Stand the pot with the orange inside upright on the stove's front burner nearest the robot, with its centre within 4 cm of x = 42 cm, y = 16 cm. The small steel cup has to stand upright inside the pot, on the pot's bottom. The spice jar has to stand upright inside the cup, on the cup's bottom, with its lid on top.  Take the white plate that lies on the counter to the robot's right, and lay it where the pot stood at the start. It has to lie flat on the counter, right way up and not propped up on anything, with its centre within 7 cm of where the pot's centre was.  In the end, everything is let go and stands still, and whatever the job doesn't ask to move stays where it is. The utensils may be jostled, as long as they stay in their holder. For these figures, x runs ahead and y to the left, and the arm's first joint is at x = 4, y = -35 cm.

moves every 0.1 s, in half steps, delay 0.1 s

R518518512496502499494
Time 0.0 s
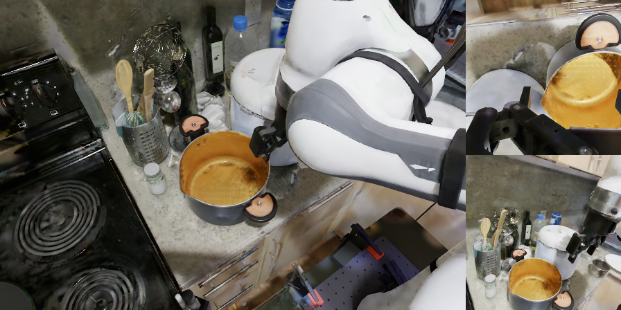C554 R523627343498599513410504457088e604542245

R537536524491506495494
R571556550487512494483
R598572572487516492488
R619578598489518491477
R627580609491518491487
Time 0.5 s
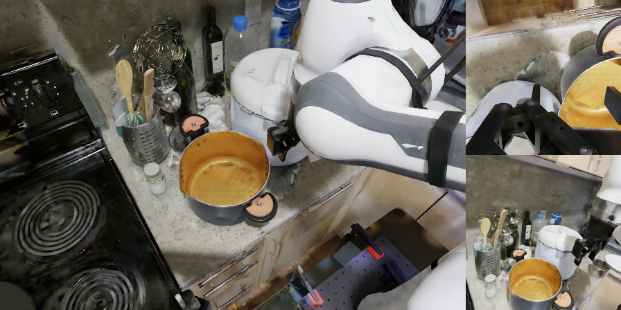C554 R535636350502600507407504465069e600540249

R629578615491518493474
R630578619493520493484
R632578620493520493479
R631578625493520491486
R631578627493520491494
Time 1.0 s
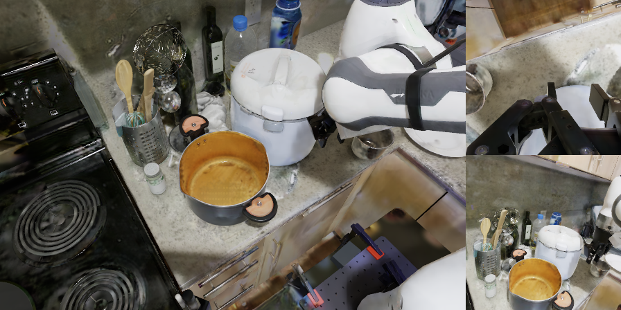C554 R560650369505600502402505479035e593536264

R631582629493518491500
R624580617495516493500
R616578606495514493500
R587556582499510494500
R560536561501506496500
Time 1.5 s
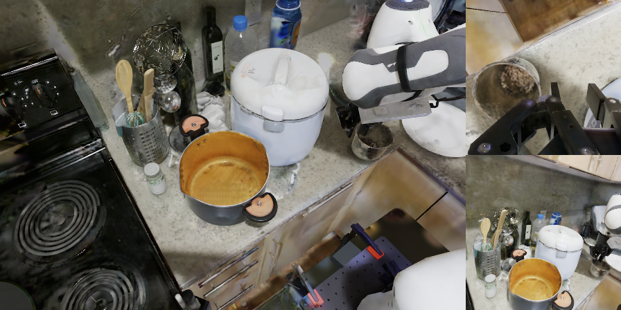C554 R582664386507600499401507492035e588534284

R533516540
R518502528
R510496519
R510494517
R510496515
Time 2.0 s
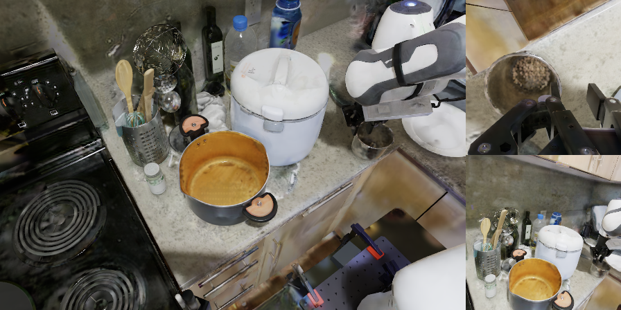C554 R585667389507600499400507494035e587535291

R510496515
R510498513
R509500509
R506502503
hold
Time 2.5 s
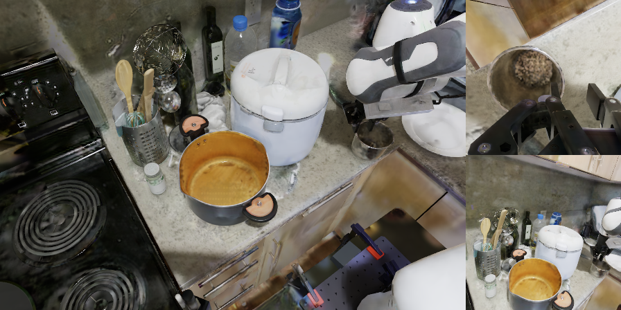C554 R586666391508600500401508493035e587535291

hold
hold
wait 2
R504540499496500499500
R508584499492500497500
R509604505494500499500
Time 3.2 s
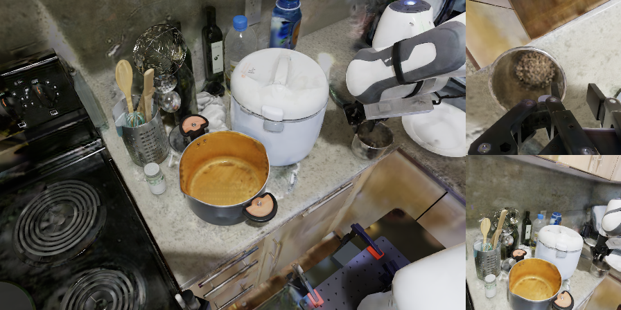C554 R587669391509600499401509493035e586536295

R510608513498500498500
R506580519504500499500
R503548524506500501500
R501520520506500501465
R500504514504502501465
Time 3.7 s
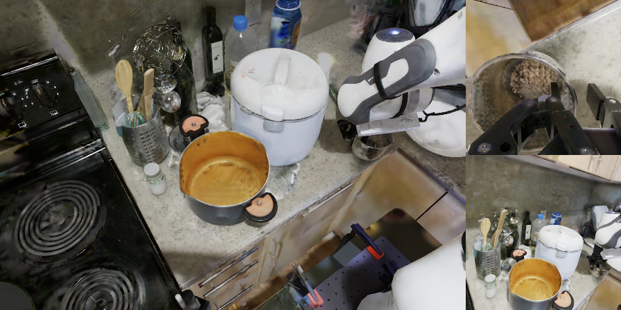C554 R588684393510600499401510492032e584539306

R499498508502502502468
R499496504502502502478
R498498502502502502488
R498498500502502502495
hold
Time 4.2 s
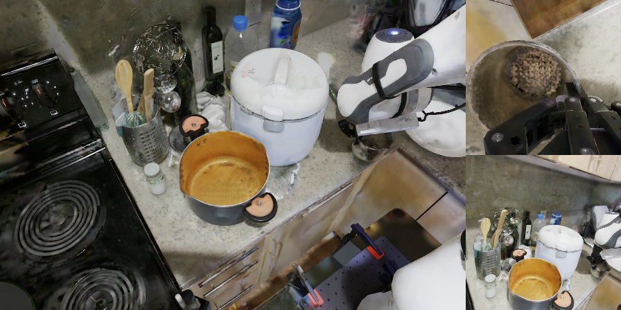C554 R588684394510600500401510492004e584540307

hold
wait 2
R498500496
R498500496
R498500496
R498500496
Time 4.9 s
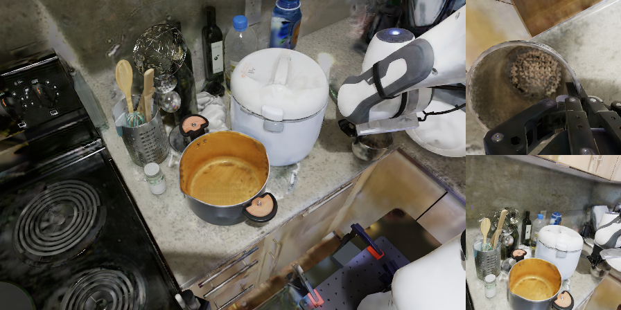C554 R588684394509600501401509493004e584540307

hold
hold
hold
hold
R499500496
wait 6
R496472497502498502496
R489446495
R466420468504492503496
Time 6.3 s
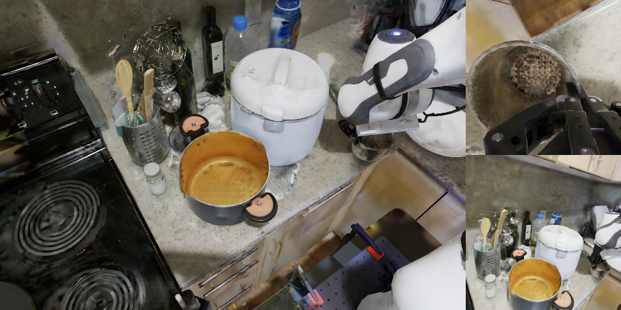C554 R588683394509600501401509493004e584538303

R442402441504488501496
R410394413502480502496
R390392397502474500496
R382394392502472498496
R378398394503474496496
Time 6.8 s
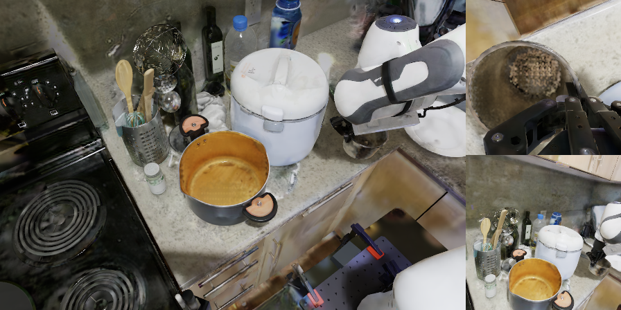C554 R571667382506600503402506481004e587535284

R376402399503474496496
R373404405503474496496
R366406414502472498496
R361406421502470498496
R351410434500466498496
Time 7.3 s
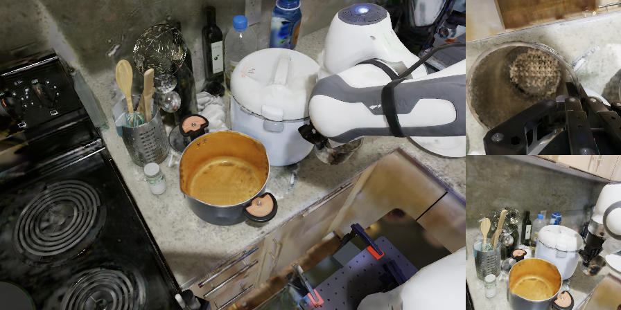C554 R545651364505600506408507461004e591535265

R340410446498464496496
R329420467495458495496
R318432483493452495496
R318468495491440493496
R317500503489430489496
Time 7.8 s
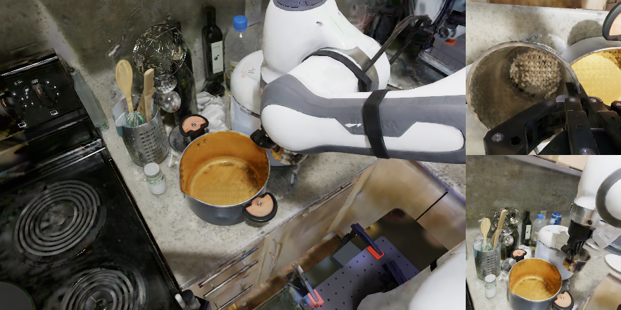C554 R515638354503600509423508436004e591535265

R343536506489428489496
R368556505491432489496
R407548514495450493496
R434532522502466498496
R459510527504480498496
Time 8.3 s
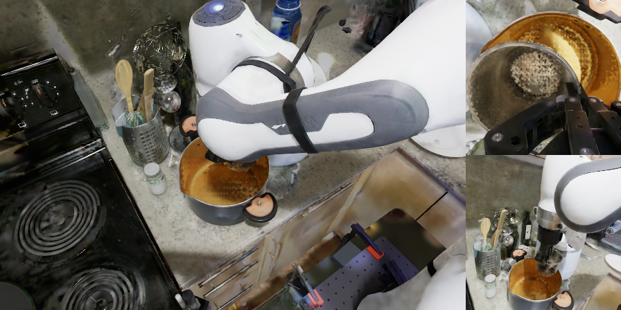C554 R494646351504600505452506413004e580534277

R475496525506488497496
R481490523506492497496
R483488522506494497496
R485490522506494497496
R484490520506494497496
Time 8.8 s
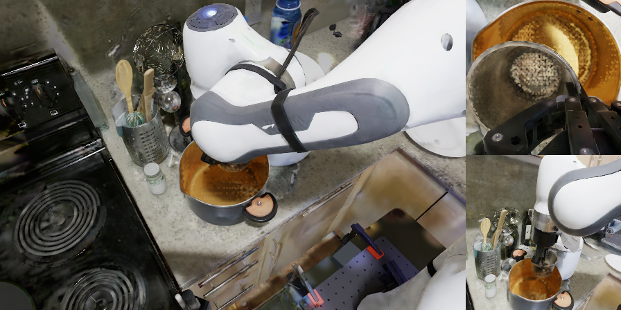C554 R493647352503600505455506411004e578534280

R486494516504496498496
R489498511
R495502507
hold
hold
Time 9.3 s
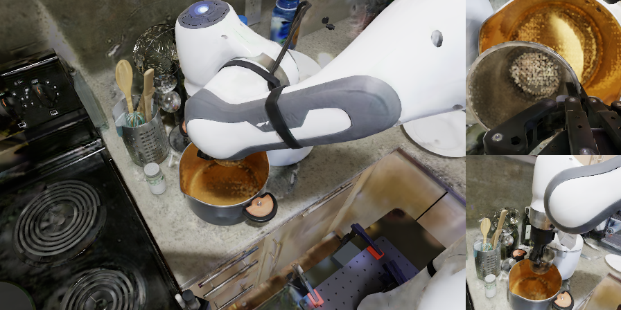C554 R490646354504600507457508410004e577534281

R504498498
R506496497
R506496497
R506496497
R506496497
R504496498
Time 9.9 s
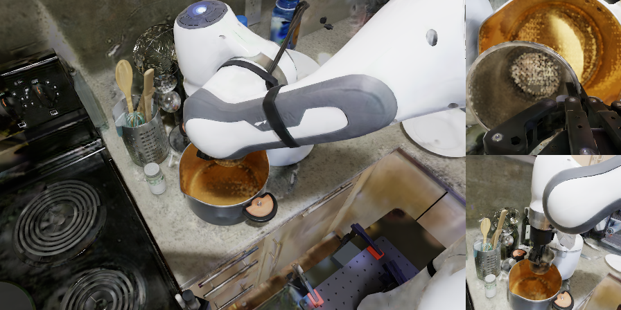C554 R491646354504600507457508410004e577534282

R504496498
R504496498
R502498498
hold
hold
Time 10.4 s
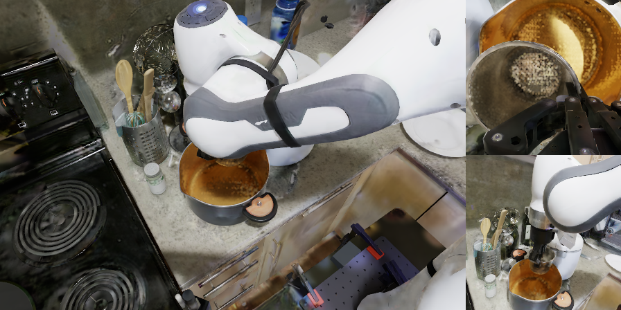C554 R491646354504600507457508410004e577534282

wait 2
R511542491498500496496
R518580484495500493496
R516620482493500493496
R507648489496498497496
R496656497
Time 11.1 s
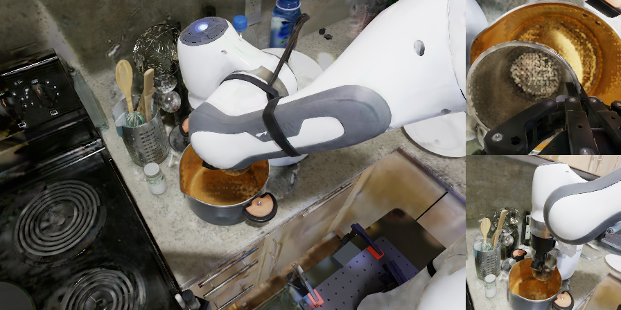C554 R494657351508600504457507410004e574535285

R490656501
R483628510502500504496
R478602519505500507496
R479572523505500507496
R482550520505500507496
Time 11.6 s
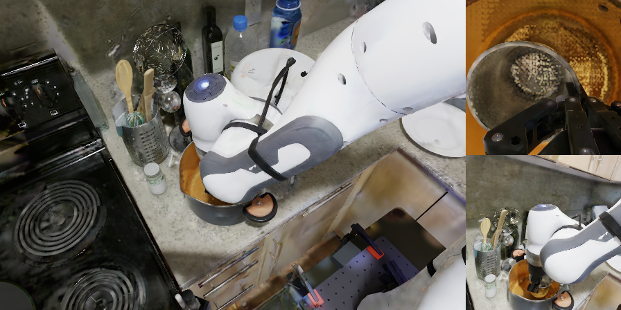C554 R493679351507600505457508410004e565538295

R486532520505500507496
R484520520505500507496
R488514516503500506496
R492512513
R493512511
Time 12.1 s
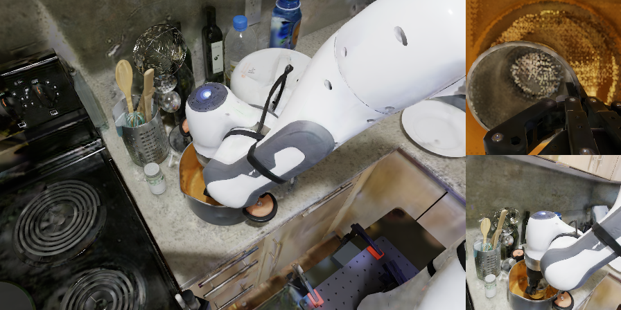C554 R492682353506600507457509410004e563540298

R493512511
R493512511
R495510509
R497508506
R497504504
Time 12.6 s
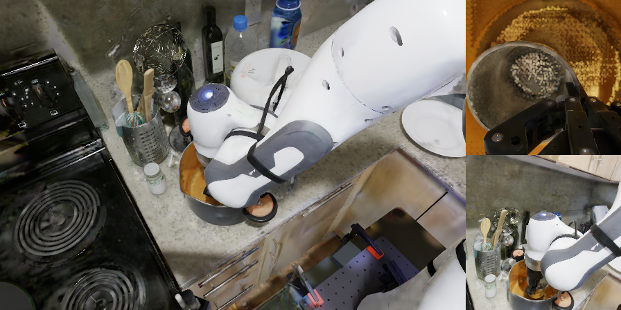C554 R491683354504600507457508410004e562540299

R496502502
hold
hold
hold
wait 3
R500502498500500500522
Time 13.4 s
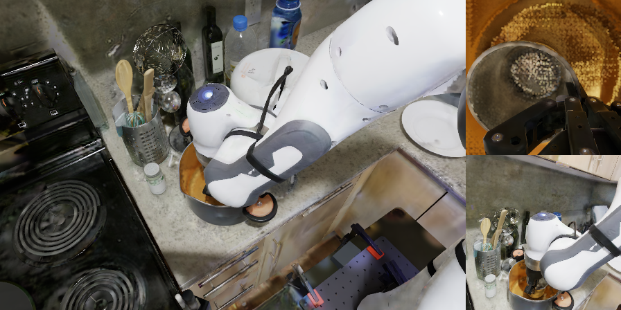C554 R491683354504600507457508410004e562541300

R502502498500500500522
R502500498500500500521
R500498500500500500511
R500496500
R500494500
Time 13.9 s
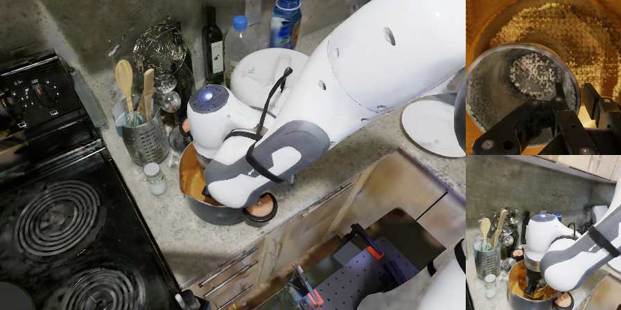C554 R491684354504600507457508410026e562540299

R500496500
R500496500
R502496500
R502496500
R502496500
R502496500
R495458505504500503500
R487418512509502505500
R475380513508492503500
R471356508508482499500
R463372495506456487506
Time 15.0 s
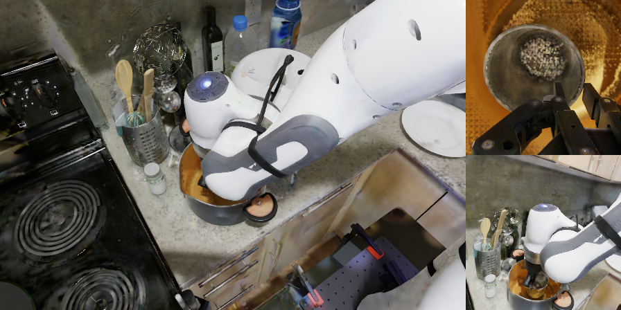C554 R487671358502599513459513410026e565539295

R458398485505434475506
R451434480504420467514
R446460485505412463509
R438482490505408463516
R431496493505406461508
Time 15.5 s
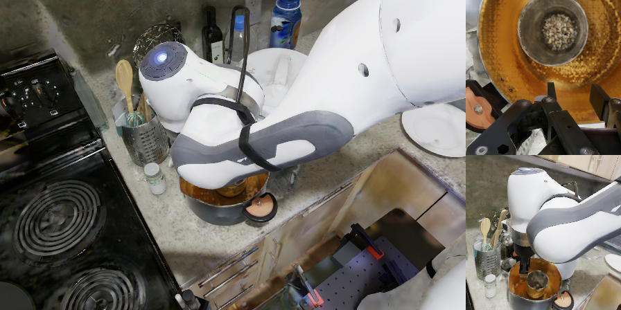C554 R479654356509597523506523403043e566537290

R421510494503406461516
R412518493503406459509
R404526494503406459518
R400532492503406459513
R396540493503406459507
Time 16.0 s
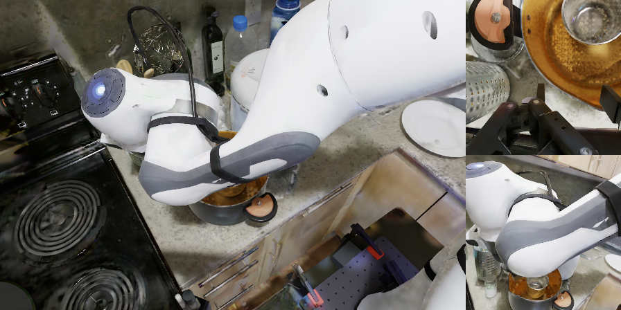C554 R464655355513592537563521425068e557541295

R394546493503408459500
R403552494501414462500
R411554495501418464500
R434546502502436469500
R452534506503452477500
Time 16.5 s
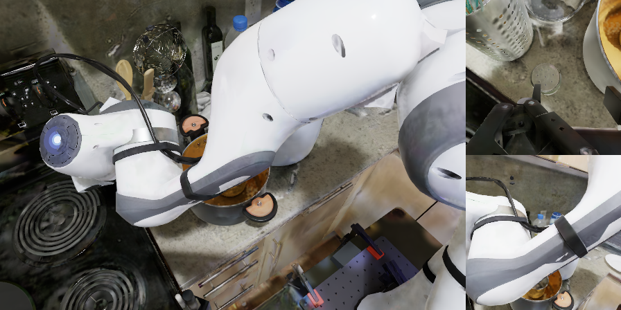C554 R450661354510588547593508465068e547547300

R470522504500470484500
R480512501499482490500
R485508496497490494500
R489506493497492494500
R491508493497494494500
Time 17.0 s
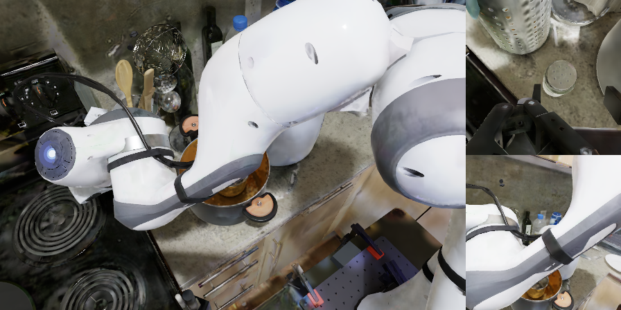C554 R446663356509586550598502479068e543550302

R491510493497494494500
R493510493498496496500
R495508495
R498504496
hold
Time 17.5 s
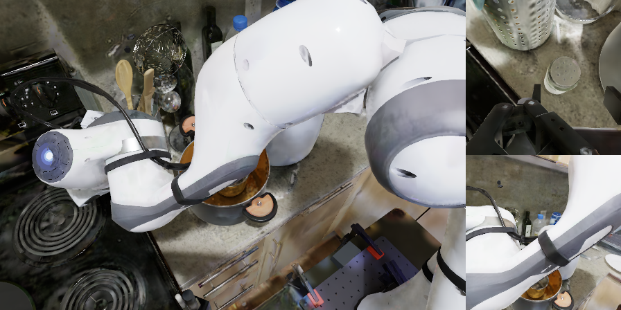C554 R445665355509586550598500482068e542551303

hold
hold
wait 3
R504532501498502498500
R507564505496502497500
R508586519
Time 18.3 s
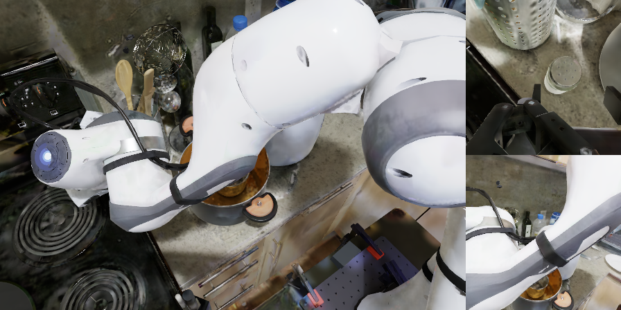C554 R445667355510587549598499482068e541552304

R504596534
R498580545
R490562546503500508500
R487538540505500509500
R486520534505500511500
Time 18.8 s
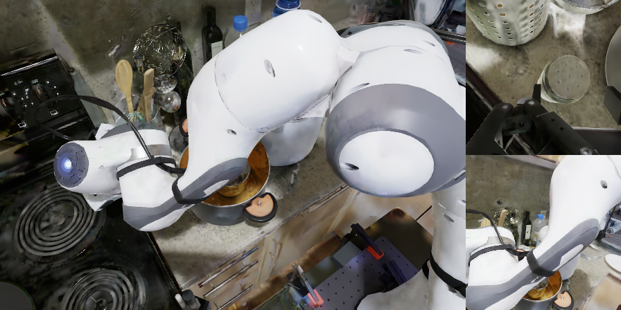C554 R448681360513587547598495482068e537557308

R489510524505500509500
R490504515503500510500
R491502511503502508500
R491504509503502508500
R491504509503502508500
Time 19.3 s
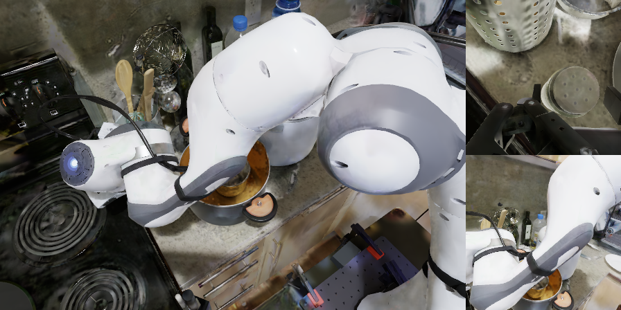C554 R447681362512587548598497482068e536558309

R493504509503502508500
R495504507501500506500
R499504504
hold
R502502500500500500460
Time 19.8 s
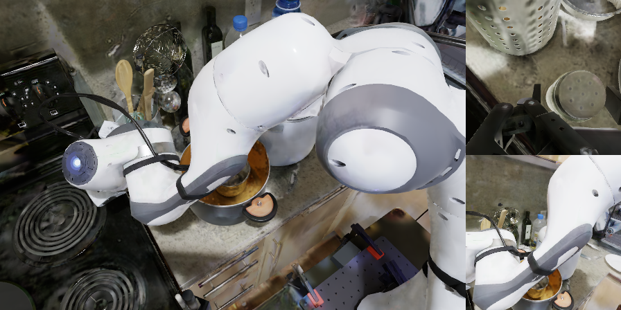C554 R446682364510587549598500481068e536559309

R502500498500500500460
R502500498500500500460
R502500498500500500460
R502500498500500500460
R502500498500500500460
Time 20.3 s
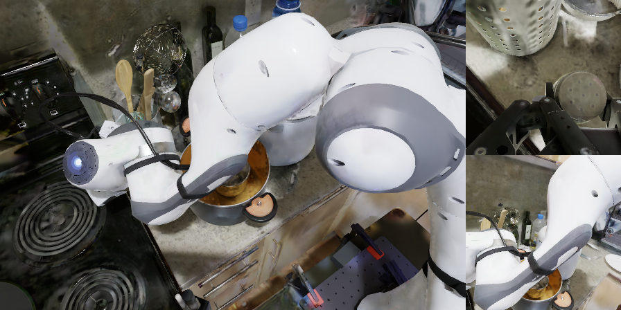C554 R446682364510587549598500481044e536559310

R502500498500500500460
R502500498500500500460
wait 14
R498468502502500502490
R495434505504502503490
R494384503505508505490
R496340499505514505490
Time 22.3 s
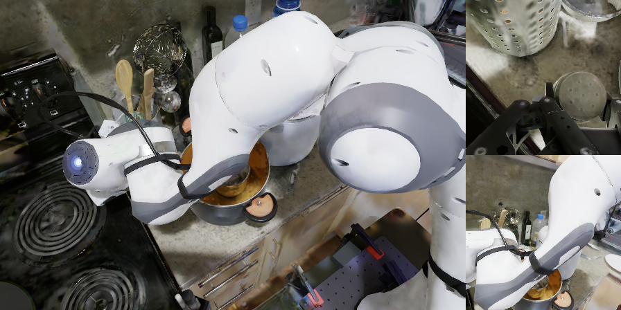C554 R445678364508586550598502481044e539556307

R518310484502524504490
R537296471500530500490
R569316459498534496490
R595342454495534493490
R621390456493534491490
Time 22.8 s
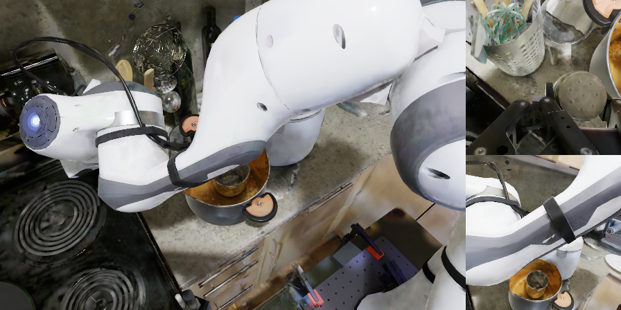C554 R451646360515585550593505463044e549546299

R638426460493534491490
R650470477491540493490
R656498490491544493490
R661532514491552495490
R661556530491560495490
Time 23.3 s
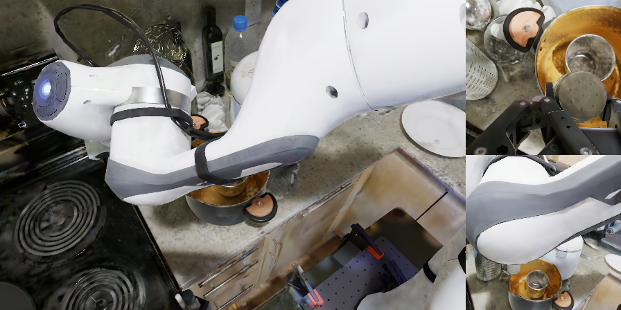C554 R476641357531585542581500441044e560539292

R640570539494560499490
R614574542494556501490
R565554534497540504490
R523534525499526508490
R496514513499514508490
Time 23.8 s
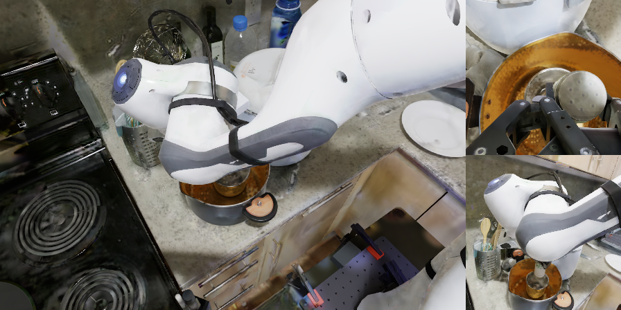C554 R499654365543585530559499419044e563539293

R486500504497508506490
R484494500497504504490
R486494500496504502490
R486494500
R486494500
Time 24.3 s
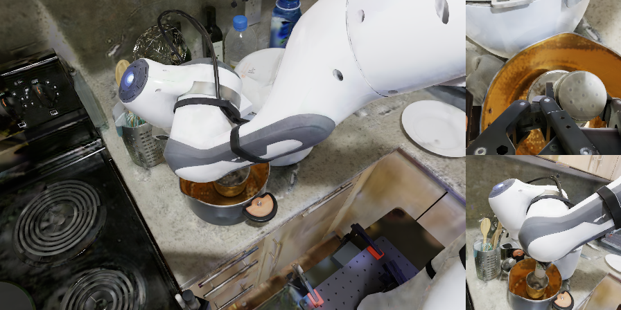C554 R499655366542585530557501418044e563539294

R486492502
R488494502
R492496503
hold
hold
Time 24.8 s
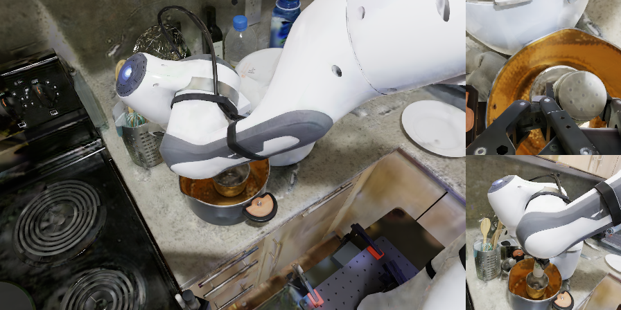C554 R497654366541587529555501417044e562539295

hold
hold
hold
hold
hold
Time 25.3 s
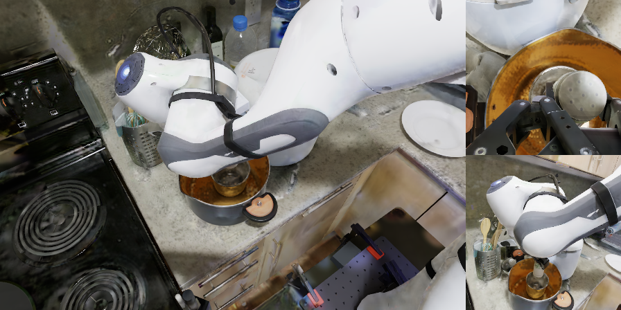C554 R497654366542586528556500417044e561540296

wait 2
R509534495498500498490
R517570488495498495490
R517608488495498495490
R513636492
R502626504502500502490
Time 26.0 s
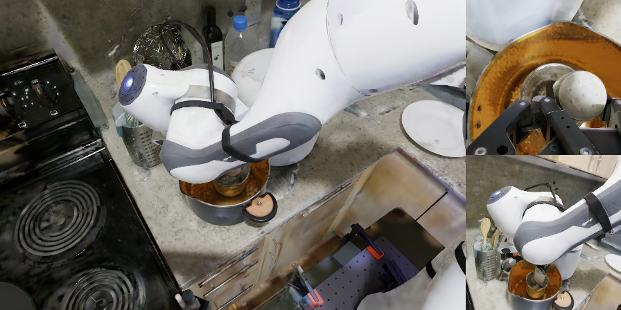C554 R499662364544586525556495417044e559541298

R498608514509500505490
R494574519511500507490
R494550519511500507490
R494528517511500507490
R492518517511500507490
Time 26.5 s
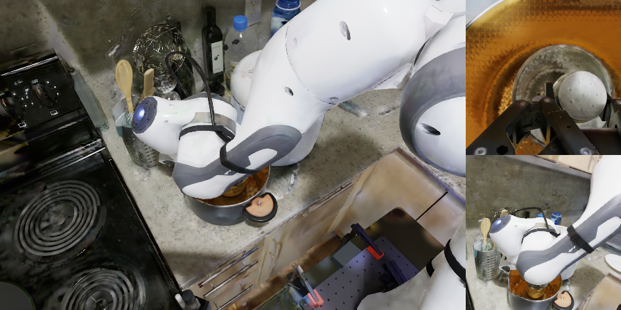C554 R498679364544587523556494417044e553546305

R494510517511498507490
R496508515511498505490
R498508512511498505490
R500508512508498503490
R499508510508500503490
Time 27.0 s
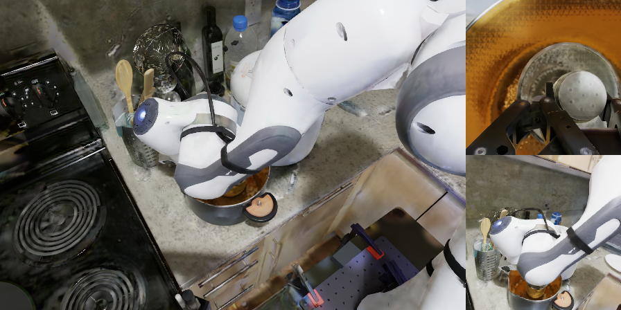C554 R498679365543587525556496417044e553546306

R499508510508500503490
R501508506506500503490
R502506502
R504502498
R503502496
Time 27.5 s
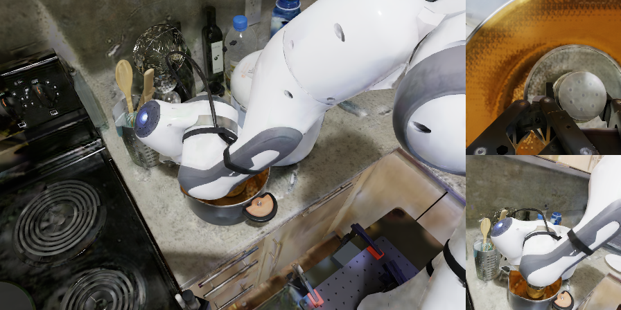C554 R497680367542587527556499417044e552547306

R503502496
R503502496
R503502496
R503502496
R503502496
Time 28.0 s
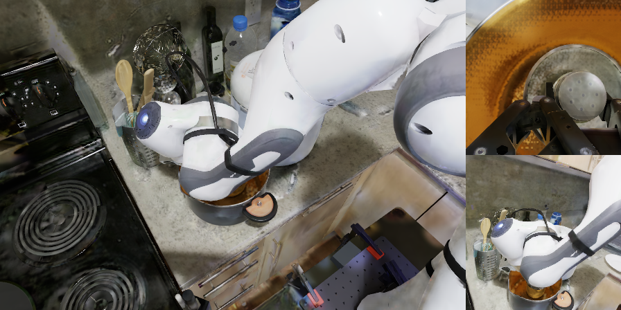C554 R497680367541587528556500417044e553546306

R503502496
R501502496
R501502496
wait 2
R502502498500500500515
R502502498500500500515
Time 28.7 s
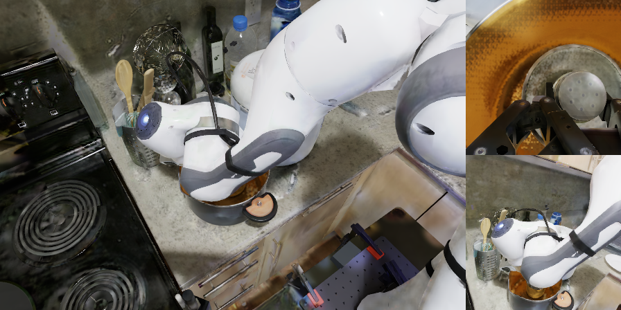C554 R497680366541587528556500417044e553546306

R502502498500500500515
R498500500500500500510
R493492507
R491490509
R491490509
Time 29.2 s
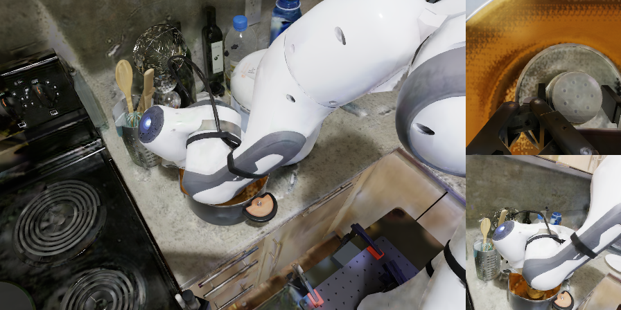C554 R499682365542587527556499417059e553546306

R491490509
R493492507
R497494504
hold
R486468502502500500500
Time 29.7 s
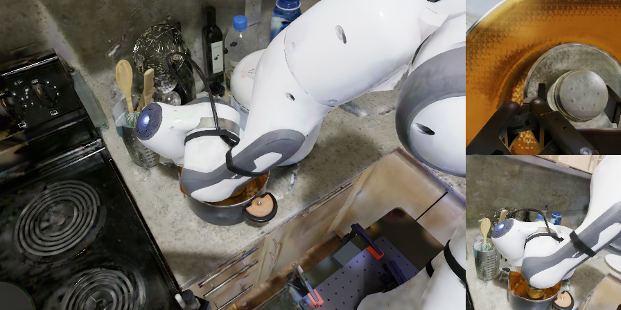C554 R497681366541587528556500417059e553546305

R470438502504500503500
R444388489505502505500
R426350475505504507500
R425350437500530512492
R434364408494556517492
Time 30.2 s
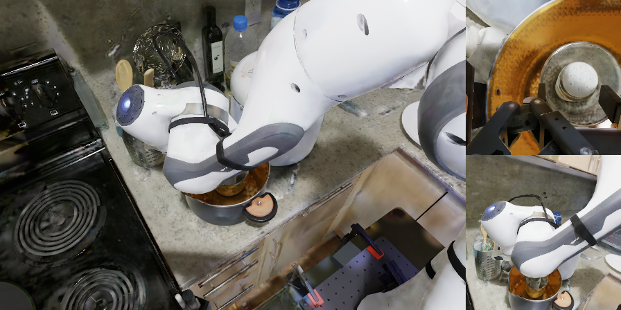C554 R487663365538587531552507415058e555543301

R457412380490578515480
R475454368487590510487
R499504365484586500488
R515536367483580494500
R516546401485558494500
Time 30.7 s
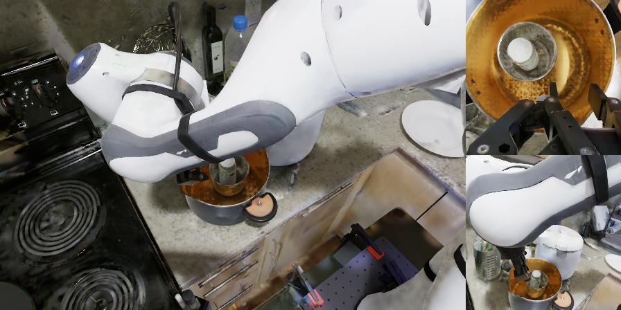C554 R482651342540591505504504400037e557541295

R512548432489540495500
R509536461494524497500
R507522475496514499500
R502514484496508501500
R500510486496506501500
